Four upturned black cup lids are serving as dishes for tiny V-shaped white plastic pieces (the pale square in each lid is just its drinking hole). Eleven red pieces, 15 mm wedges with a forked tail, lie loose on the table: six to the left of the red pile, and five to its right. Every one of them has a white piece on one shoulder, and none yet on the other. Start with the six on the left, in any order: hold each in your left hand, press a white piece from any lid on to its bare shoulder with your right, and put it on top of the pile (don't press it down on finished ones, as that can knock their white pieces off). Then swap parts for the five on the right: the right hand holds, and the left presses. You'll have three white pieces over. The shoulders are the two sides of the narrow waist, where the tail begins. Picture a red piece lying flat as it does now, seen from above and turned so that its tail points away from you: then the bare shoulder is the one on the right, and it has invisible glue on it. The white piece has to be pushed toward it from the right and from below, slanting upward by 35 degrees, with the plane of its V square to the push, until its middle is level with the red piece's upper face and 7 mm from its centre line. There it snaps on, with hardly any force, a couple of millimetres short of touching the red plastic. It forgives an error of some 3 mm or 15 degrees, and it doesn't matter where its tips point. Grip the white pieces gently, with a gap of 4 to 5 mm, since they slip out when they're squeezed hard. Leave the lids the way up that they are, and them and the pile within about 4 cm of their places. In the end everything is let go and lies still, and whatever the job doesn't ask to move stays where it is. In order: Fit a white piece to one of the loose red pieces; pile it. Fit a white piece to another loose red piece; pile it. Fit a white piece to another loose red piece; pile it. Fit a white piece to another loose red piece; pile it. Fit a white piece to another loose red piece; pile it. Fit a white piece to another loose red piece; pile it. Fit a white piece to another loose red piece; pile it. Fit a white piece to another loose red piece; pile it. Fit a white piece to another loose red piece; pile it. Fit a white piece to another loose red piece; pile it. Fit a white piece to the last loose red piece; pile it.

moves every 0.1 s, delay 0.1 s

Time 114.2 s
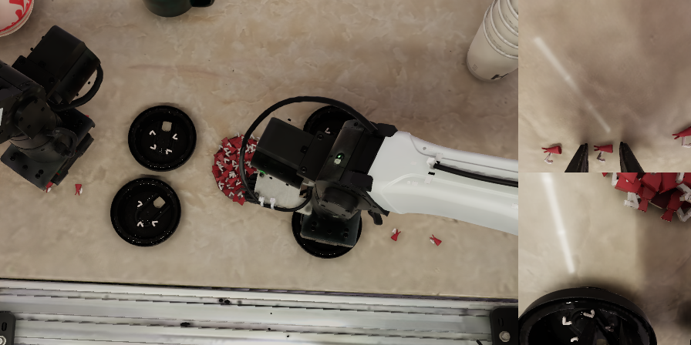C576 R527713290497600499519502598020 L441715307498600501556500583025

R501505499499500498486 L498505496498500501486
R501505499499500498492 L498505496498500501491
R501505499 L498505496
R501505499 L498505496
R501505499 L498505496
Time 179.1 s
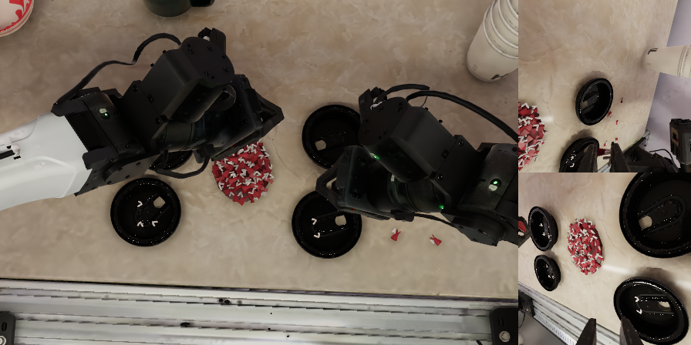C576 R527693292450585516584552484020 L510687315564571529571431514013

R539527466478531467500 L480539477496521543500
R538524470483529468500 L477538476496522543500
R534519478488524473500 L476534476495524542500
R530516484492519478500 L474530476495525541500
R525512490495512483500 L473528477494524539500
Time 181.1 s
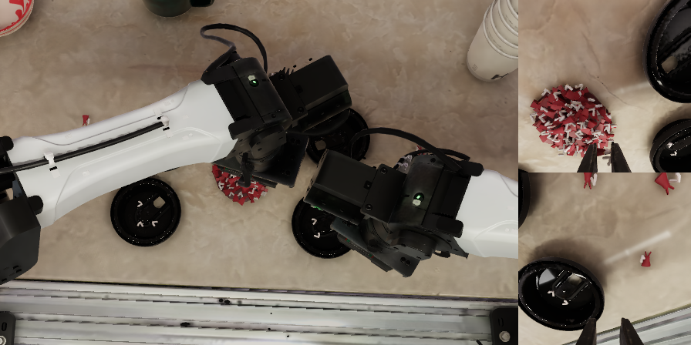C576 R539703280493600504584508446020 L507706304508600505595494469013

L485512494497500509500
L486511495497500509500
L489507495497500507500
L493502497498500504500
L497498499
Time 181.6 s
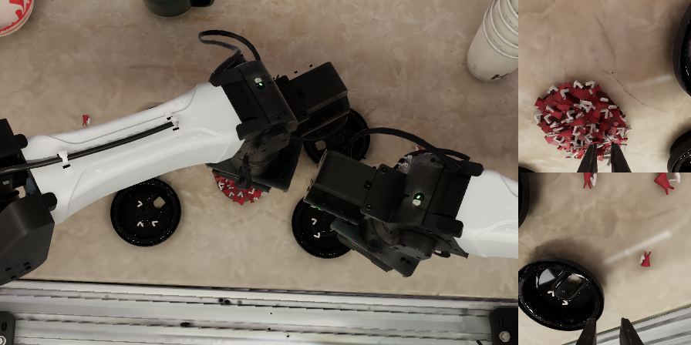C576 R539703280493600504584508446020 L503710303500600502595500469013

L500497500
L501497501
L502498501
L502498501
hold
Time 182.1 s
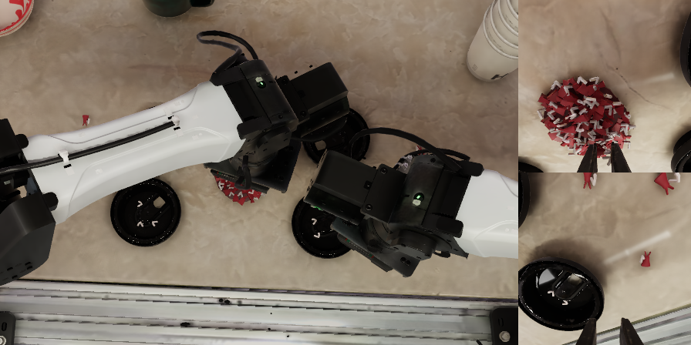C576 R539703280493600504584508446020 L503709303500600501595501469013

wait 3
L501499500500500499509
L501499500500500499509
L501500500500500499507
hold
hold
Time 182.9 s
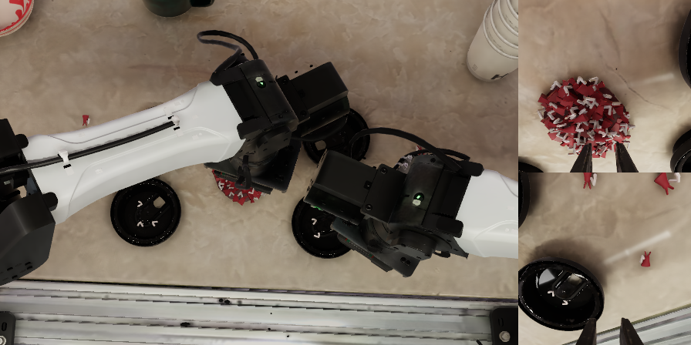C576 R539703280493600504584508446020 L503709303500600501595501469021

hold
L500496500
L499492500
L500483500
L501473500
R499500500 L494471503501504499500
R498500501 L484476503501509500500
R494499503 L464485508501520501511
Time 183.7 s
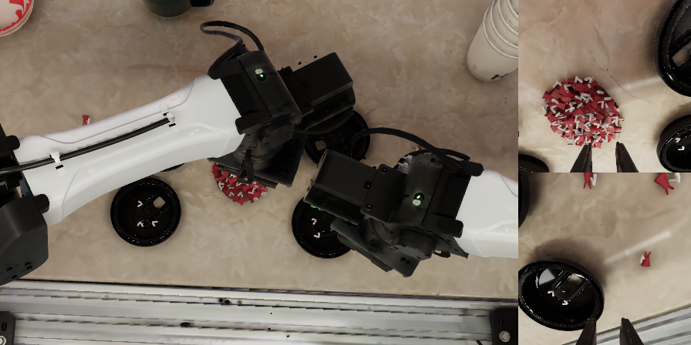C576 R539703280493600504584508446020 L504704304502600503594499465021

R490499506500500501500 L450488513503530500511
R484499508501500502500 L436492524505540498507
R482499509 L434493532508547495500
R482499509501499502500 L436494535510553495500
R481498510 L440496535512556495500
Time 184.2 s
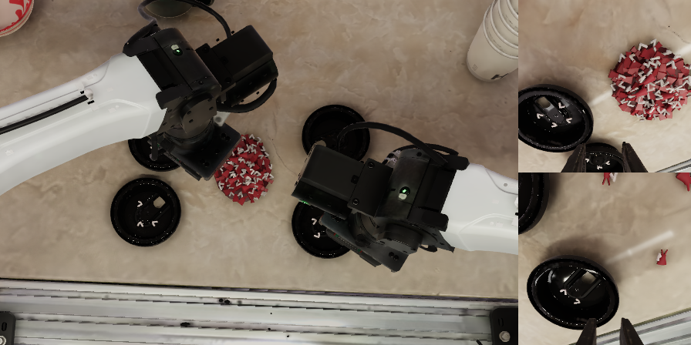C576 R534703282492600505584509446021 L480702309502600502572500431031

R481498510501499502500 L441499534513559498500
R481498511501499502500 L439501533513559500500
R482499511501499502500 L442508530510556502500
R483500511 L446513526508553503500
R485502511 L459521517503543504500
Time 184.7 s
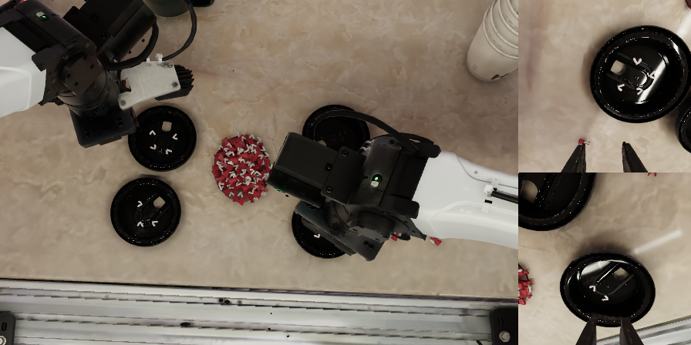C576 R527703286490599506583512446021 L456704321507599508520507402031

R486505511 L470527508499534505500
R491508508500499499500 L485523503498522504500
R494511506499498498500 L492524498496513504500
R498511504499499497500 L495523495495507503500
R499509504 L495519494495503503500
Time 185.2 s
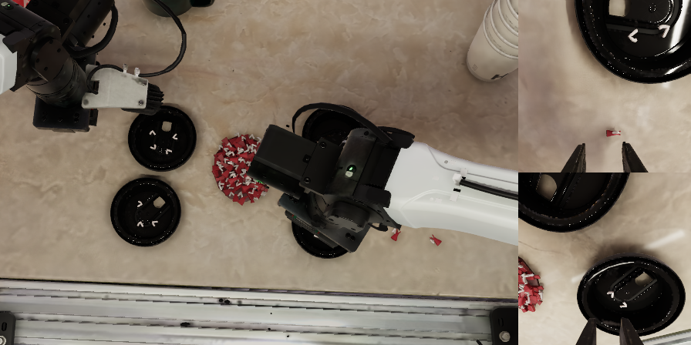C576 R523706287492600505584510447021 L449710323505600506492507401031

R500506503499499498500 L495516494495502502500
R500504503 L495514495496501502500
R500503503 L495513495496500502500
R500502503 L496512495496499502500
R500501503 L496511495496499502500
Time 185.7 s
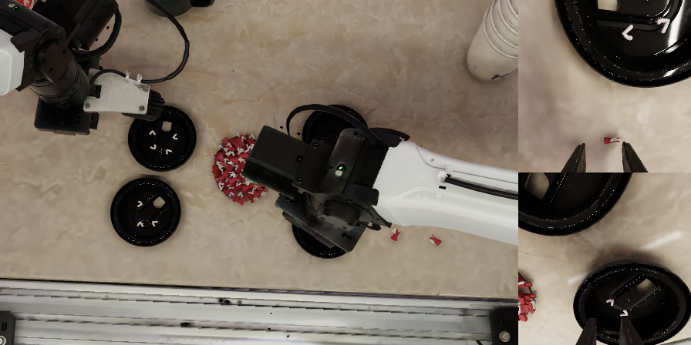C576 R523708288493600504584508447021 L449711323504600505490505401031

R500501503 L495511495496499501500
R500501503 L496510495497499501500
R500501503 L496508496497499501500
L497506497
L498503499
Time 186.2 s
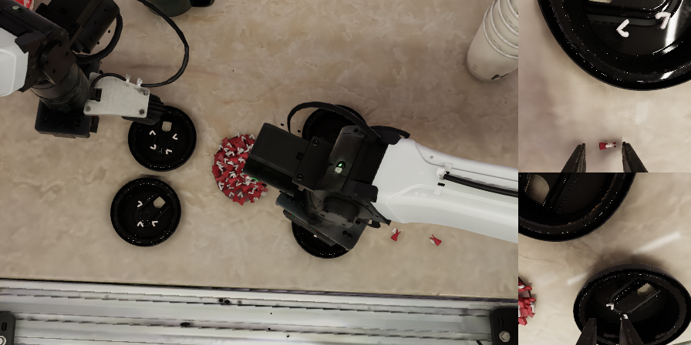C576 R524708288494600504584508447021 L448713322503600502490503401031

L499501499
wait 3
R500501499500501499500
R500503499499502498500
R500505499499502497500
R501506498499503497500
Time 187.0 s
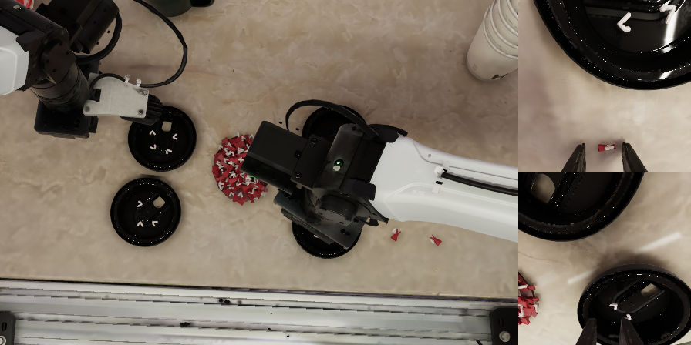C576 R523709289493600504585508447021 L448714322503600502490502401031

R503506497499503497500
R504506497499504497500
R504506497499504497500
R504508497499503496500
R504509496498503496500
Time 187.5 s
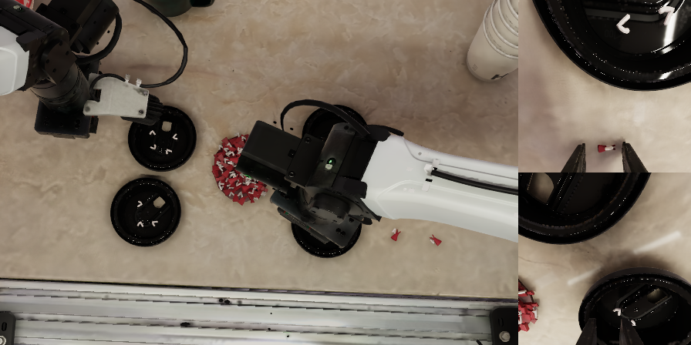C576 R522710289494600504584507446021 L448714322503600502490502401031

R505511496498503496500
R507511495498502496500
R507510495499502496500
R507510495499502496500
R507510495498502496500
R508510495498502496500
R508510495499502496500
R507510495499502496500
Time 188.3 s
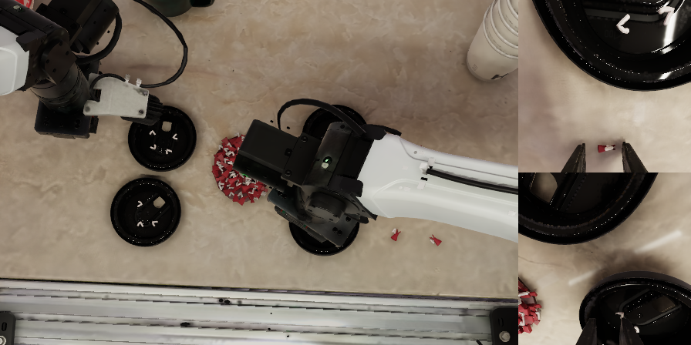C576 R521710289494600504583507445021 L448714322503600502490502401031

R508509496499502496500
R508509497499501496500
R508509497499500496500
R508509496499500496500
R508509497499500496500
R508509497499500496500
R508508497499500497500
R508506497499500497500
R507504497
R506501497500500499500
R506499498
R505496498500500500500
R505495498
R504494498501500501500
R504494498
R505495498
R504495498
R504495498
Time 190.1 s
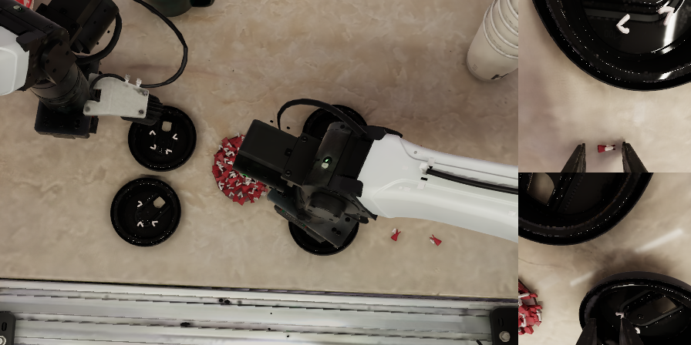C576 R521710289494600504582508444021 L448714322503600502490502401031

R504495498
R504495499
R503495499
R499493501
R497492502
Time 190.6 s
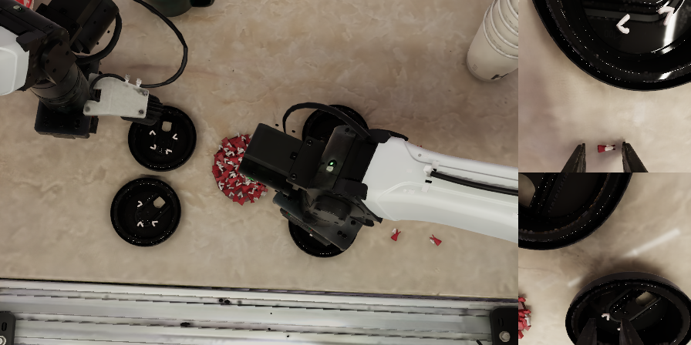C576 R523710288495600503582506443021 L448714322503600502490502401031

R496493502
R497496502
R497498502
R497498502
R497498501
R497498501
R497498501
R497498501
R497499501
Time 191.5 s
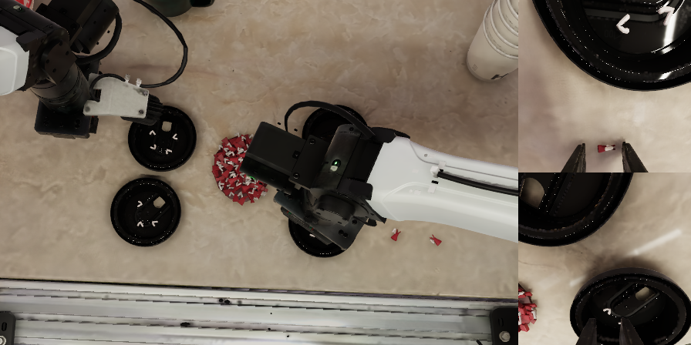C576 R523709289494600504582508443021 L448714322503600502490502401031

hold
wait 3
R500503499499500499500
R500505498499501497500
R500507498498501497500
R501510497498501496500
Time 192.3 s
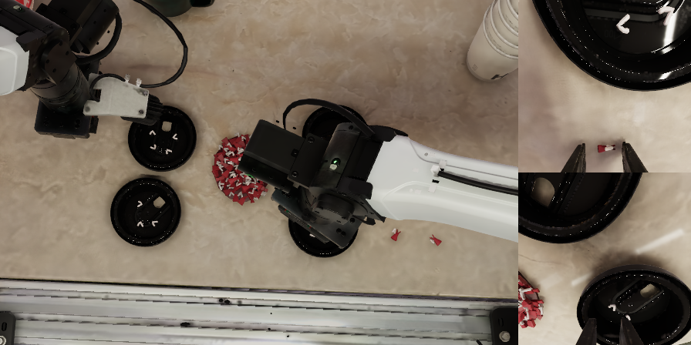C576 R522707289493600505582509444021 L448714322503600502490502401031

R503514496497501495500
R505517496497501494500
R504517496497501495500
R504516496497501495500
R504514497498501496500
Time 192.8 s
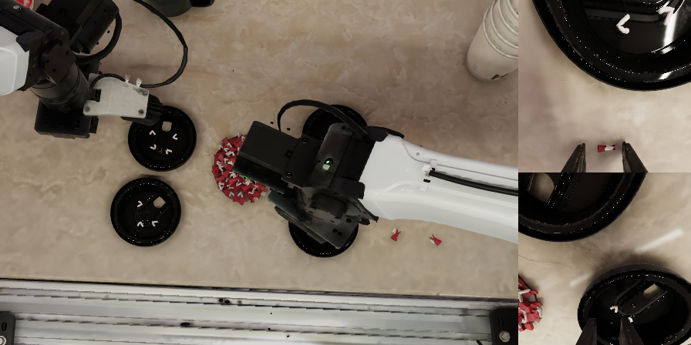C576 R522709289495600504582507444021 L448714322503600502490502401032

R503512497498501496500
R503511497498501497500
R503510497498501497500
R503510497498501497500
R503509498498501497500
R502506498
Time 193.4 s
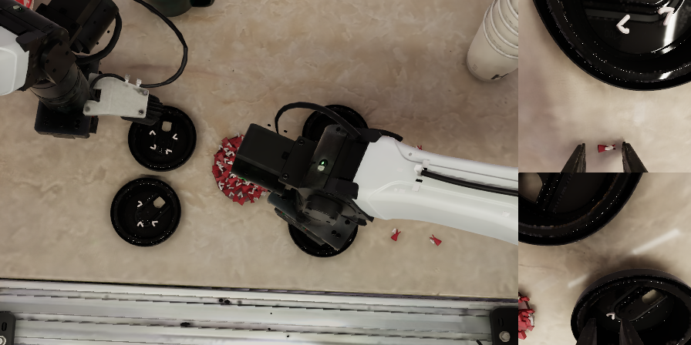C576 R522712288497600503582504443021 L448714322503600502490502401032

R501503499
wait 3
R501502499 L499503499499500501500
R502505498499500499500 L499507498
R502507498499500498500 L498509497498500502500
R503509498 L498511497497500502500
R503507498 L498510498497500502500
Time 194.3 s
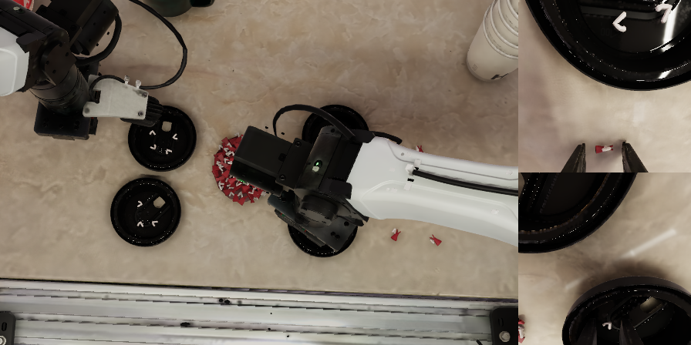C576 R523713288499600502582502443021 L448714321503600501490502401032

R502506498 L498510498497500502500
R502506498 L498510498497500502500
R502506498 L498510498497500502500
R502506498 L499510498497500502496
R502506498499500498500 L499509499
R502506498 L499506500498500501493
R502506498 L499506500498500501495
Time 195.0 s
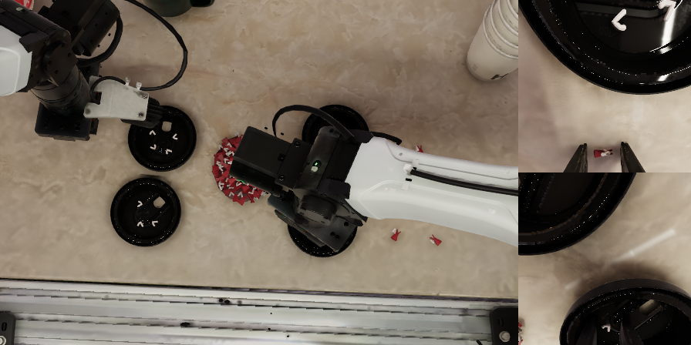C576 R523713288499600502582502442021 L447715321502600500490501400027

R502506498499500498486 L499506499499500501483
R502506498499500498486 L499506498499500501486
R503506499499500498492 L498506497498500501491
R503506499 L498506496
R503505499 L498506496
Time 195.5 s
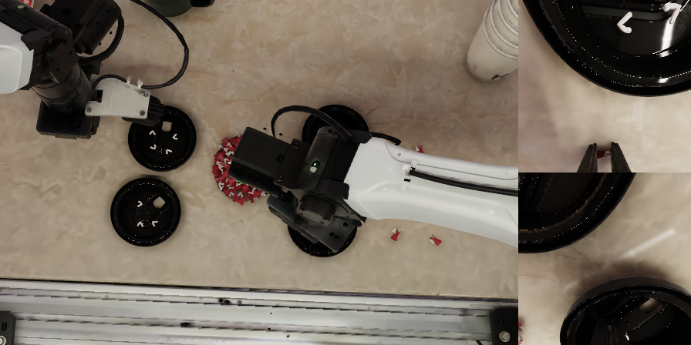C576 R522713288499600502582502442005 L448715322502600500490501400013

R503505499 L498506496
R502496499499500499500 L498495497499500501500
R501486500500500500500 L499485498500500500500
R501468500 L499466499
R501450500 L499448499
R500445502500499503500 L503442501503497498500
R500446503501497505500 L504443501505494497500
R503457505502493510500 L509455497507485493500
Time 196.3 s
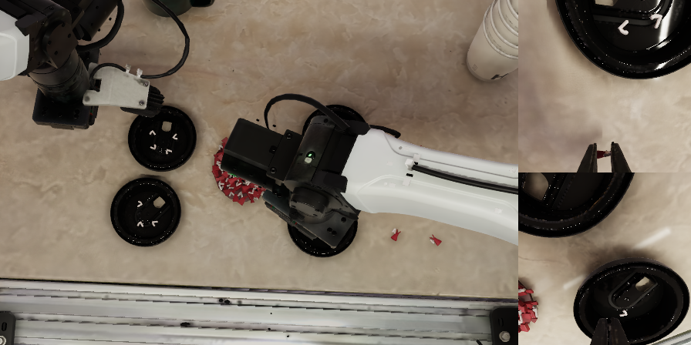C576 R522706288501600501582500442005 L448707323502600500491500400013

R502463509504489515500 L515465497510476489500
R498467516507484521500 L526471499512465483500
R497472521509481525500 L534475499514458478500
R493473526512479528500 L540476504514453472500
R489473527515477530500 L542475508514451468500
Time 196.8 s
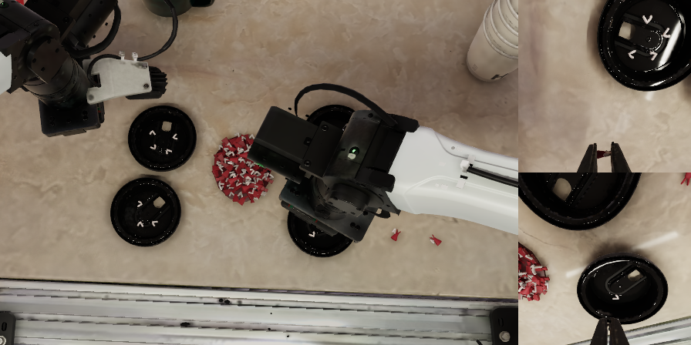C576 R525701290487599502588513455005 L454702320511599510527507404013

R484471528519475531500 L544473512512450464500
R482469529521475532500 L546471514510451461500
R481468530524475531500 L548469515507452458500
R481466531527476531500 L549468515505454455500
R481465531530476530500 L549466515502456453500
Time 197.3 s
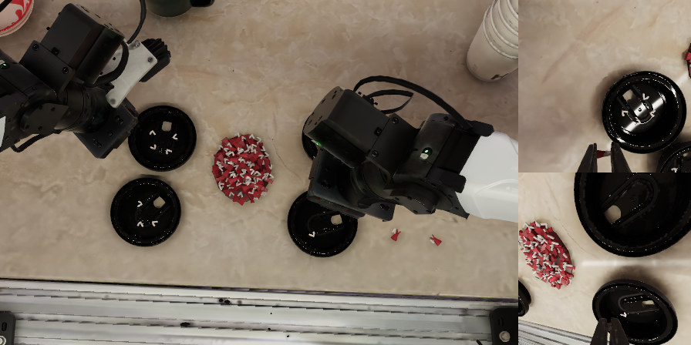C576 R525701296460591510589541482005 L465703320531591527575494434013

R480463531532476530500 L550463515500458451500
R480460533535477529500 L550459516497461448500
R480458533537478529500 L551456516496463447500
R480456533540479528500 L550454515493466445500
R481453533542480528500 L551453515491469444500
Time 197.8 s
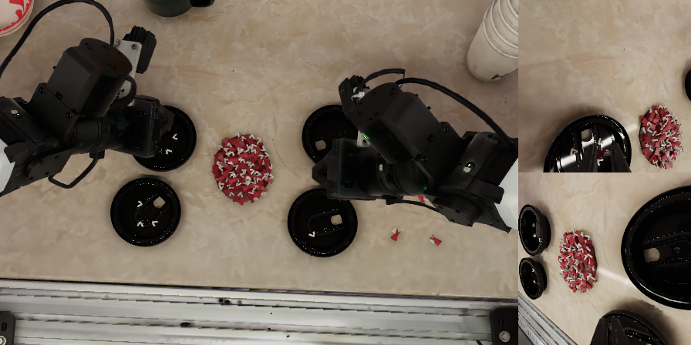C576 R523701302438576520578560517005 L478703320553575540585452478013

R482451534545481527500 L550455513487473443500
R482448534547482526500 L548459512484476443500
R482447534549483525500 L548459510481481443500
R483449533550485523500 L548455509480484443500
R482453532548487521500 L547452509480488445500
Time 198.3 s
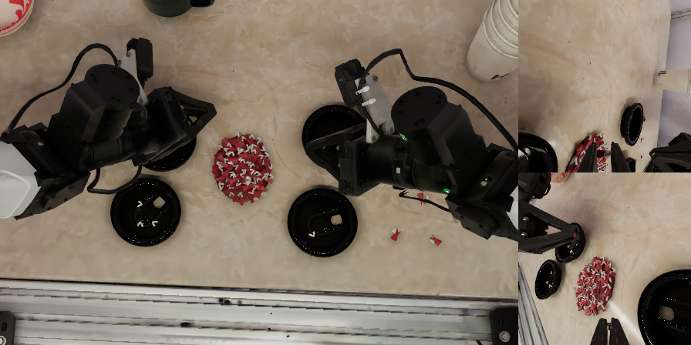C576 R521697310420552531560559554005 L492702322573552545549415519013

R481454531547489519500 L544451508482491448500
R478453528540492518500 L537452507487494458500
R478453526535494516500 L533451508492497465500
R483454521527496514500 L526449508499499474500
R485454518521498512500 L521449509504500479500
